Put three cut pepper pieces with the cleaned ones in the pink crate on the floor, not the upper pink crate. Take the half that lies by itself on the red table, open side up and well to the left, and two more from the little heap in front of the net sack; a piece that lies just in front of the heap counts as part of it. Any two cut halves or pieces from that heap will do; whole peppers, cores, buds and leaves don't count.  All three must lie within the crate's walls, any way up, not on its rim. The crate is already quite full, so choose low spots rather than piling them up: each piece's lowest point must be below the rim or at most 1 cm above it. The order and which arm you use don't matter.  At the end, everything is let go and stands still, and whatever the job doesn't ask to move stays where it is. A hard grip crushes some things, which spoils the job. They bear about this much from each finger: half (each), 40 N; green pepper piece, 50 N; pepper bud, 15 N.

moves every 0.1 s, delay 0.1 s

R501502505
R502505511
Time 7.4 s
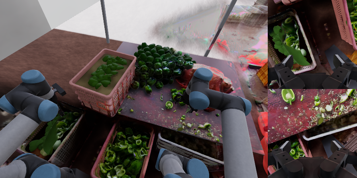C549 R581675360499600500578501437085 L388675353498600499577501436085

R505512527500502500500
R507519541500503500500
R511527559500508500500
R513534573500512500500
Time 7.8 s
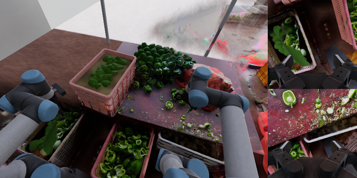C549 R582677366499600500577501436085 L388675354498600499577501436085

R515539584500516499500
R516543590500518499500
R517545593500520499500
R517547594500520499500
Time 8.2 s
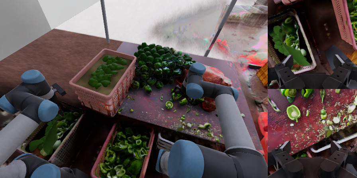C549 R586685385499600500569501428085 L388675354498600499577501436085

R517550593500521499500
R516553592500521499500
R515557587499519500500
R514560582499518500500
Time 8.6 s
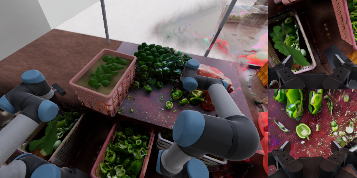C549 R591697407500600500556500417085 L388675354498600499577501436085

R512560567499513500500
R509558554500509500500
R506548536500506500500
R504539523500503500500
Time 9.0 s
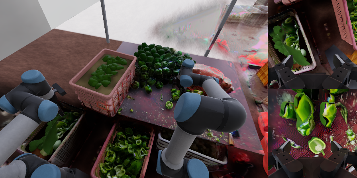C549 R595710424500600500545500411085 L388675354498600499577501436085

R502526513
R500517506
R499510503
R499506501
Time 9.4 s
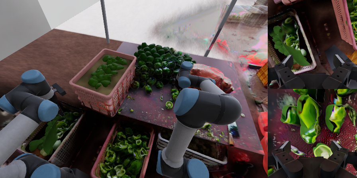C549 R595717429500600500543500410085 L388675354498600499577501436085

R499504500
R499503499
R499502499
hold
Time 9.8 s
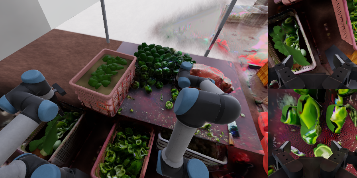C549 R595718429500600500543500410085 L388675354498600499577501436085

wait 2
R501505500
R502510501
R502522502
R503532503
R503536502
R503536501
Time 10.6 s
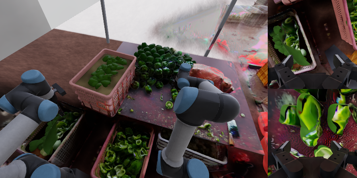C549 R595723430500600500543500410085 L388675354498600499577501436085

R502531501
R502526500
R502518500500500500460
R502512500500500500460
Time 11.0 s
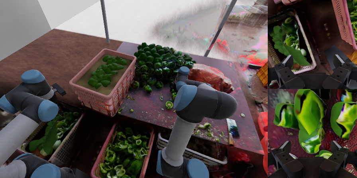C549 R596731430500600500543500410085 L388675354498600499577501436085

R502507500500500500460
R502504500
R502502500500500500460
R502501500500500500460
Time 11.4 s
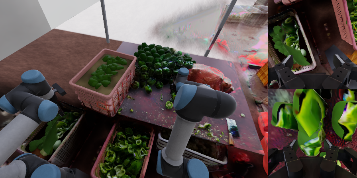C549 R596733430500600500543500410054 L388675354498600499577501436085

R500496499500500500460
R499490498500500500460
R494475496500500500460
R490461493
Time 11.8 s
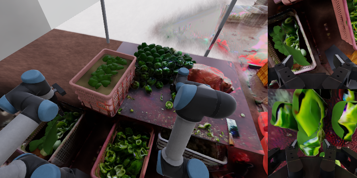C549 R596733430500600500543500410051 L388675354498600499577501436085

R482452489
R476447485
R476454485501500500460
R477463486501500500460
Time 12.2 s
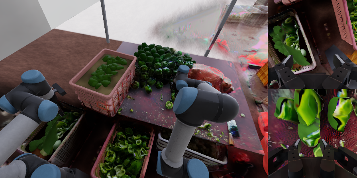C549 R592723427500600499543499410034 L388675354498600499577501436085

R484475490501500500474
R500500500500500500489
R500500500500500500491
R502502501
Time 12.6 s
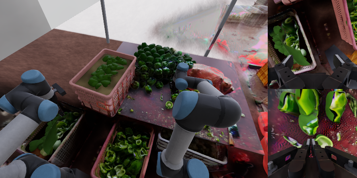C549 R588717425500600500543500410002 L388675354498600499577501436085

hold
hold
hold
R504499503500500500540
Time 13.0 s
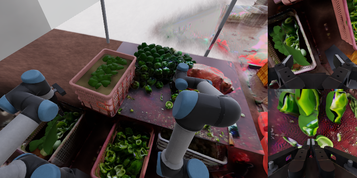C549 R588718425500600500543500410001 L388675354498600499577501436085

R507499505500500500540
R514499510500500500540
R520499514501500500540
R521499515501500500540
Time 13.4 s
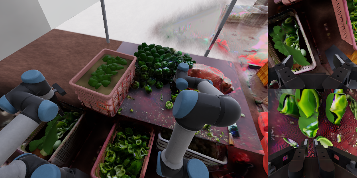C549 R590718426500600500543500410020 L388675354498600499577501436085

R519499514501500500540
R514499510500500500540
R509499507500500500540
R505499504500500500535
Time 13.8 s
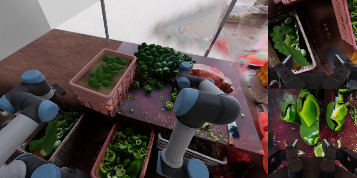C549 R594718428500600500543500410050 L388675354498600499577501436085

R503499503500500500522
R501499502500500500507
R501499502
hold
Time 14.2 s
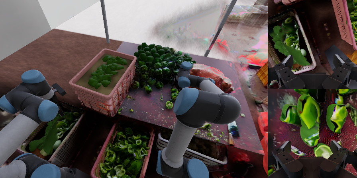C549 R595718429500600500543500410084 L388675354498600499577501436085

hold
hold
hold
hold
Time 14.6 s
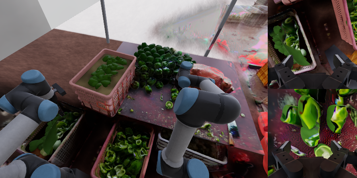C549 R595718430500600500543500410085 L388675354498600499577501436085

hold
R500506499
R500512499
R500527500
R499541499
R499546499
R499546499
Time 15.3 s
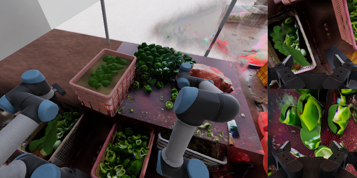C549 R596723430500600500543500410085 L388675354498600499577501436085

R499540499
R499533499
R499524498500500500460
R499517498500500500460
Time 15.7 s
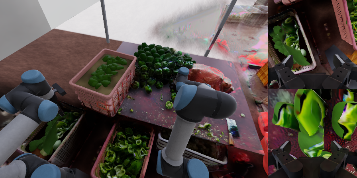C549 R596732430500600500543500410085 L388675354498600499577501436085

R499510498500500500460
R499507498
R499504498500500500460
R499503498500500500460
